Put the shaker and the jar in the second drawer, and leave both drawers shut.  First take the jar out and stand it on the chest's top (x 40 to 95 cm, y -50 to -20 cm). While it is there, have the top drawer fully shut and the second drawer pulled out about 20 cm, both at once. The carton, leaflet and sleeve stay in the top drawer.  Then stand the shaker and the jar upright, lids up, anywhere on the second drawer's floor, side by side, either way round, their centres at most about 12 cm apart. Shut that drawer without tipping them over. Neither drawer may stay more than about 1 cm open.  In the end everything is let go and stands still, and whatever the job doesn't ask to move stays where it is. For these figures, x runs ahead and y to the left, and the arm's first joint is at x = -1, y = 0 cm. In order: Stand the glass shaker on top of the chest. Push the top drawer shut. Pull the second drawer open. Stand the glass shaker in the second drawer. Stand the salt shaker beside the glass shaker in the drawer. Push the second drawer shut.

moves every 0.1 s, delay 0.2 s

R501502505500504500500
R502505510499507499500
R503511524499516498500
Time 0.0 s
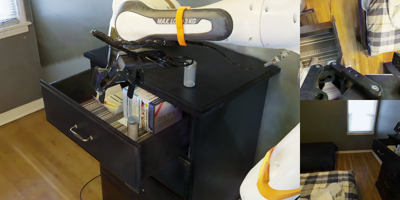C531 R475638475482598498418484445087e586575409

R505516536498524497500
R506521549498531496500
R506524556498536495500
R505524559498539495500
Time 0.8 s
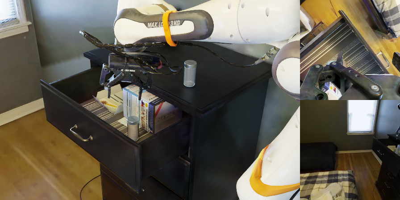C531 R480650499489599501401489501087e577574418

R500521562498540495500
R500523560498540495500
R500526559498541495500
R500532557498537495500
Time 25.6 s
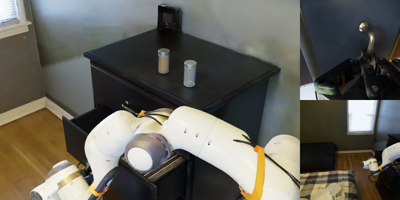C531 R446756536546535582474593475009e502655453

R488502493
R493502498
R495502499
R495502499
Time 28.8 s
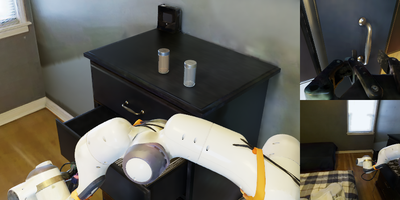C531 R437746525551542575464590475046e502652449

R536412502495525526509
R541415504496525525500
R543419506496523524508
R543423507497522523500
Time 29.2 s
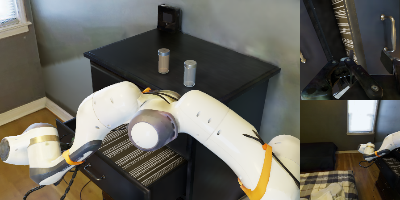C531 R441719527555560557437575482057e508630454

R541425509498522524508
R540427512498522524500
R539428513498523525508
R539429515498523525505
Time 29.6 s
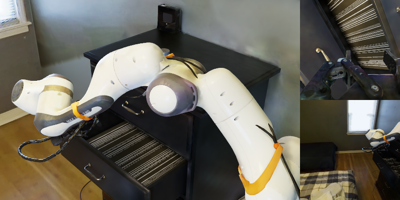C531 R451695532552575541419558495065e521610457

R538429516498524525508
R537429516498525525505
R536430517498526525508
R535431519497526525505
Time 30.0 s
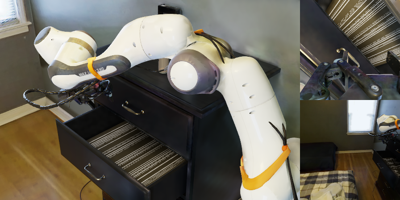C531 R460672538539588525408537513074e534597458

R538435524497527526509
R541438530497529526505
R547445538498526523506
R550452544498523520500
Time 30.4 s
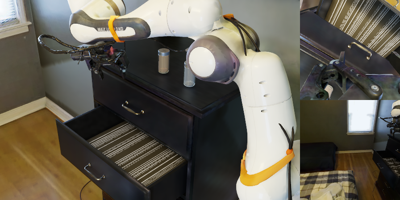C531 R473648546517598510408512537085e547589457

R553464550499516513500
R556473554500510507500
R558485557500506502500
R559493558500503500500
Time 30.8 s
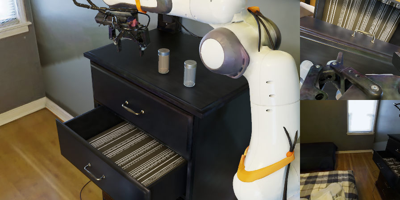C531 R487636559505600508413500550087e554587459

R554501557
R551504556
R540505545
R529503535
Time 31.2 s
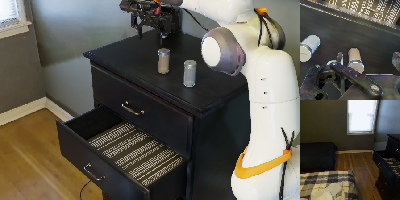C531 R504634574505600508414500550087e556590466

R516501521
R507500512
R504499506
R503499504
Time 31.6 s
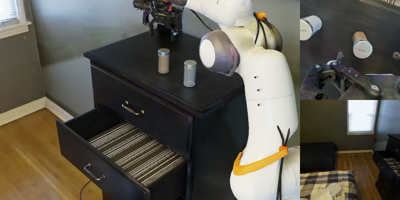C531 R510635582504600507413500550087e557594472

R504500503
R504501503
R504501503
R503501502
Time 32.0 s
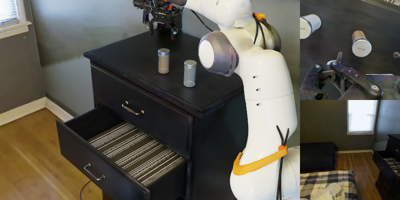C531 R511635583504600507414500550087e556595473

hold
hold
hold
hold
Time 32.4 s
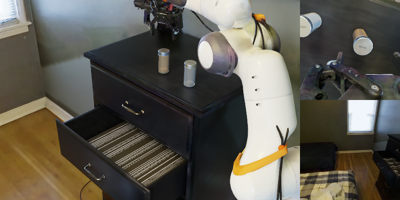C531 R511635583505600507414500551087e556596473

hold
hold
hold
R500508500
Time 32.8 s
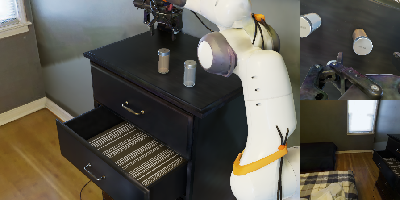C531 R511635583505600507414500552087e556596473

R501516501
R502532502
R502546504
R503551504
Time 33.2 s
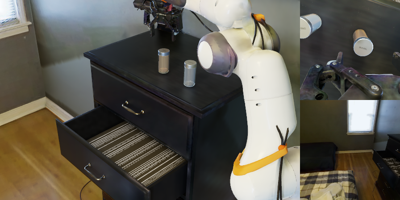C531 R511638583505600507415501552087e556596473

R504550502
R505539498
R504528496
R504514495502500501460
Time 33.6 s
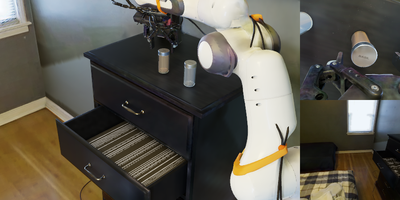C531 R511653586506600506415502552087e556596473

R503505494502500502460
R503500494502500502460
R503498494502500501460
R503499495502499501460
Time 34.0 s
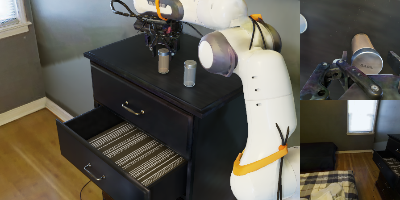C531 R512657586506600506415502553062e556595472

R503500496502499501460
R503502495501499501460
R503503495500499500460
R502504495499499500460
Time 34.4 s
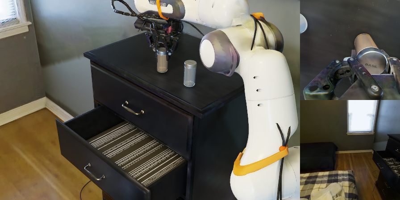C531 R512655586505600508415500553044e557594471

R500504497
R499503499
R498501501
R499501501
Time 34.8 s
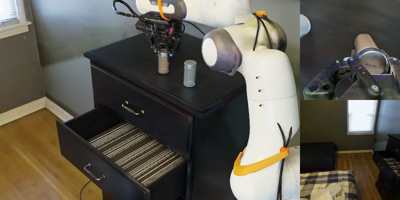C531 R513656585505600508415500553044e558592469

R499495501
R499489501
R499475501
R499461500
R500458499
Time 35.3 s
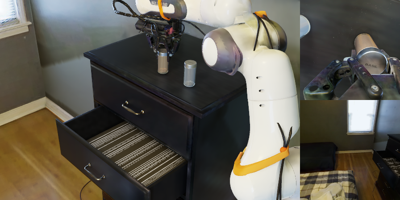C531 R512655585504600508415499552044e558592469

R499462499
R499475500
R499487501
R499495502
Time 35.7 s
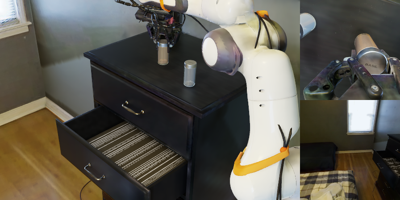C531 R512644584504600509415499552044e558592469

R499498502
R499498502
R498497503
R497495504
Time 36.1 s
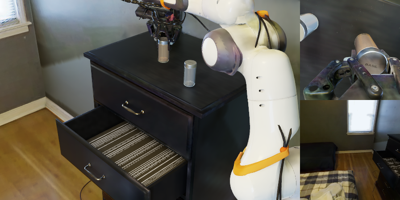C531 R513644583505600507415500552044e558593470

R497494504
R498494503
R500496501
R501498500
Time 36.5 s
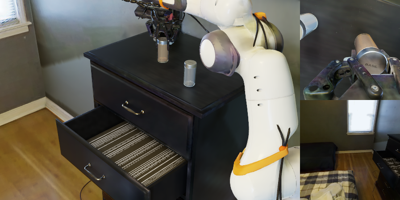C531 R512643584505600507414500552044e557594472

R502500500
R502501499
R501501499
hold
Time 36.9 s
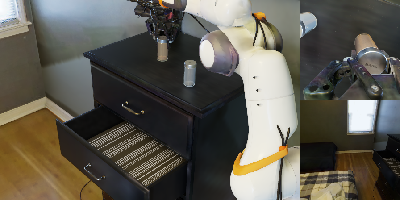C531 R512643585505600507415500552044e557595472

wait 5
R495500493500501500490
R488499488500502500490
R473496474500505500490
R460493461500509500490
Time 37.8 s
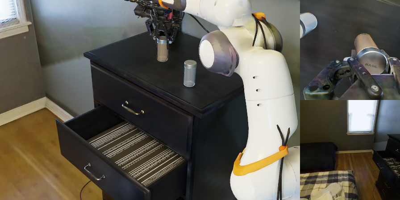C531 R511643584505600507414500552044e556594471

R448490447501512500490
R441488438501513500490
R440489434501514499490
R441491434501514499490
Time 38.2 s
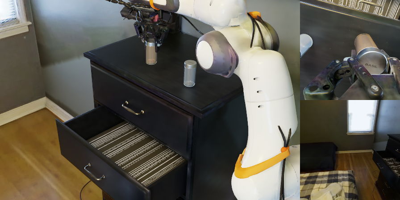C531 R496642573504600506418500558044e553592466

R446506438501515498490
R450519442501516498490
R463544456501512498490
R473563470503508498490
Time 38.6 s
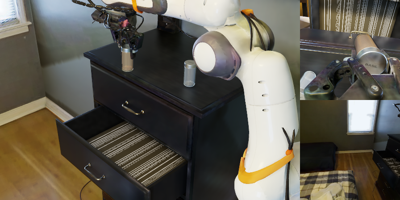C531 R476642553505600504426501567044e549589460

R488578485503505499490
R499585493504504499490
R504587496504503499490
R504586498504502499490
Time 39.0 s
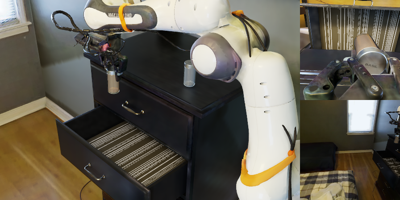C531 R467663545506600502430502571044e547589457

R503586499504502499490
R501586500504501499490
R500586501504501500490
R499586502504501500490
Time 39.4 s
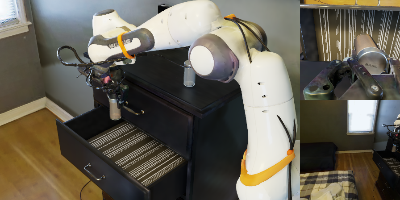C531 R468690544506600502430503572044e545591459

R498586503504501500490
R497586503504501500490
R496586503504501500490
R495586503504500500490
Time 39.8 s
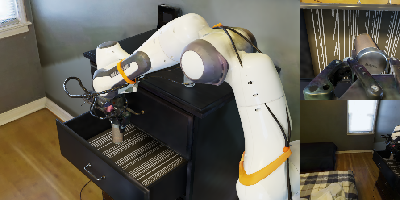C531 R469717543506600503431503572044e540598465

R494583504504500500490
R494580504504500500490
R493565505503500500490
R491551506503500500490
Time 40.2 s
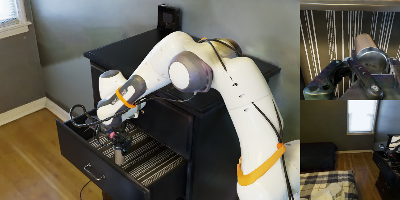C531 R470743542507600503431503572044e534608471

R489533508503500501490
R488522509504500501490
R488511508504500501490
R489504507504501501490
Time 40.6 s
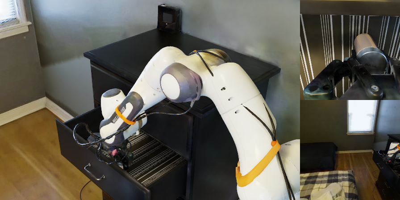C531 R471757542507600503431503572044e530616475

R491503505503501500490
R492503504
R492503504
R492503503
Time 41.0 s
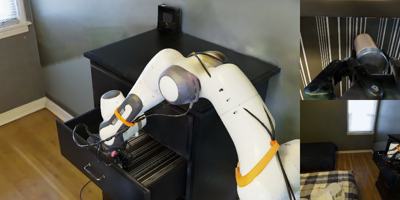C531 R470757543507600504431502572044e530617475

R493503502
R495503501
R497503500
R499503500
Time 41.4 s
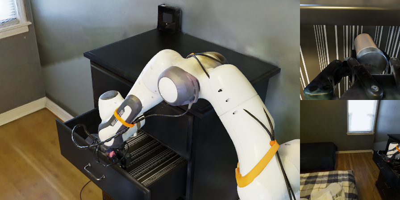C531 R468757544507600506431501573044e529618475

R500503499
R500503499
R500503499
R500503499
R500503499
R500503499
R501503499
R501503499
R501503499500500501531
R501503499500500501531
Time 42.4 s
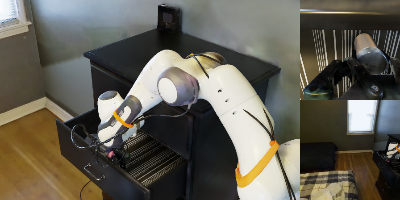C531 R468757544507600506431500573044e529619475

R501503498500500501531
R502501498499500500523
R501495500499500500513
R500491501
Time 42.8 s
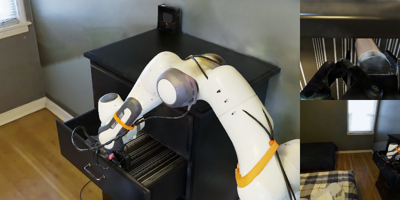C531 R468760544507600506431500573072e528619476

R500491501
R500491500
R501493498
R502496497
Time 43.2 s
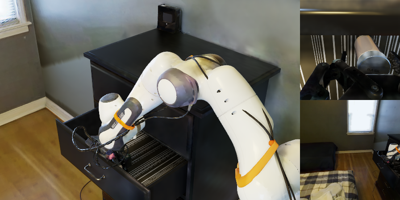C531 R468759545506600506432499573075e529620476

R503498496
R503500497
R503500497
R502493498
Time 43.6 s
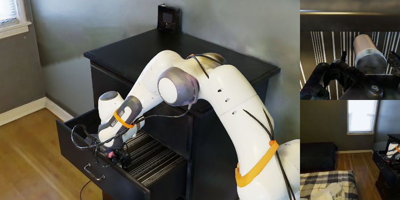C531 R468758544506600506432500573075e529619476

R501484499
R501466499
R501450498
R501432497499499502500
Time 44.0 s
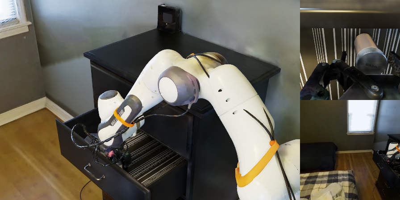C531 R468755545507600506432501573075e530616475

R502420495
R503414494498500503500
R503412492497500503500
R505413491497501503500
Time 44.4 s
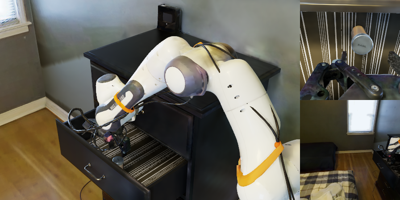C531 R467734546507600507431500572075e535606470

R506415491497501503500
R509417491497500503505
R512418491497500503505
R513419491497500504506
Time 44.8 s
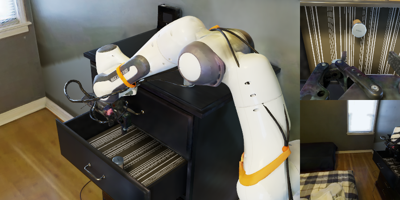C531 R469707545506600505431500572076e543594462

R513419492497500504500
R513418493497500504500
R511418494497500504500
R512418497497500505500
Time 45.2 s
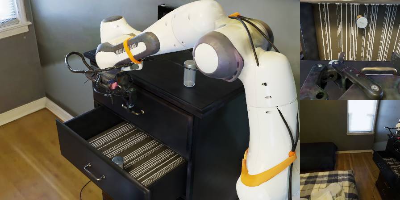C531 R475681543506600504431501572083e550586454

R513419499497500505500
R521423503497500505505
R528427507497500505505
R540437514497500505500
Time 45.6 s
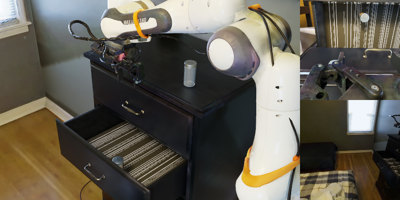C531 R482656541504600503431501572084e557581448

R550446519497500504500
R559462524498500504500
R564474527498500504500
R567488529498499504500
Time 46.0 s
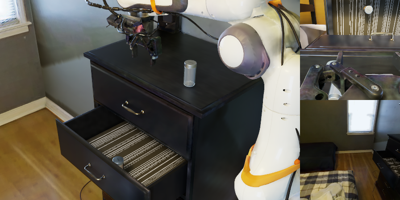C531 R499638545504600501431502573087e563579445

R569496529499499504500
R565501528499499504500
R560504525499499504500
R543504519500499504500
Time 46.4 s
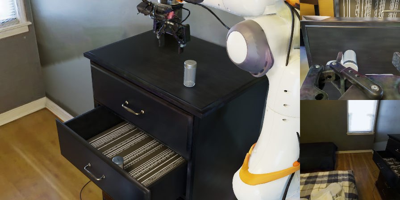C531 R523634554504600500432502573087e568578444

R529504515500499504500
R511503509500499504500
R499502506501499504500
R493502505501500504500
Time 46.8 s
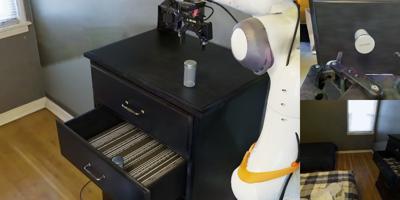C531 R538634558503600499431503573087e571578445

R492502505501500503500
R492502505501500503500
R492502505501500503500
R493502505501500503500
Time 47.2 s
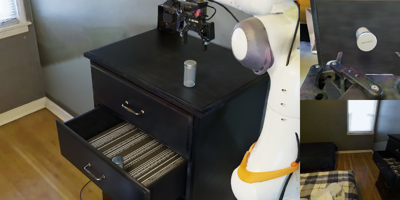C531 R538635558503600499431503573087e571578445

R495502506
R497502506
R499501505
R499501503
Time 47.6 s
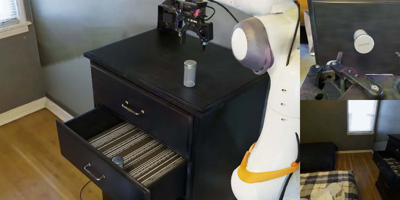C531 R536635558500600500431501573087e571578445

R499501502
hold
hold
hold
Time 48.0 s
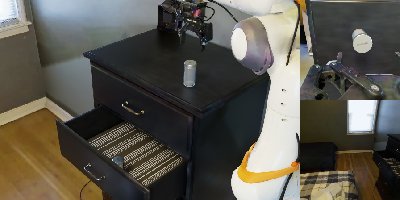C531 R536635559500600500431500573087e571578445

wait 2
R500507500
R499515499
R499531498
R499545496
R500550495
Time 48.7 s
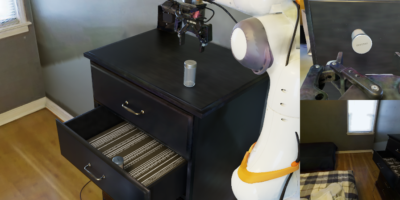C531 R536638560500600500431500573087e571578445

R501549494
R501538494
R501528494
R501516495500500500460
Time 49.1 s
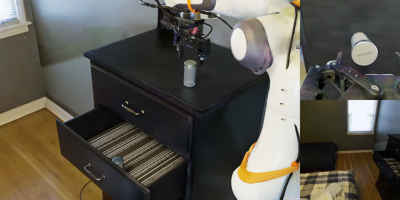C531 R535653560500600500431501572087e570578445

R500507495500500500460
R500502496501500500460
R500500496501500500460
R500499496500500500460
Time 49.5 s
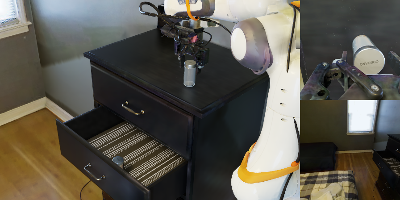C531 R535657559500600499431501572063e570578445

R501499495500500500460
R501499495500500500460
R501499495500500500460
R501499496500500500460
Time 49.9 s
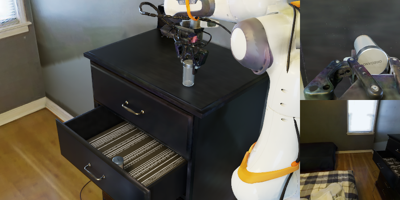C531 R535657559500600500431500572044e571578445

R500499498
hold
hold
hold
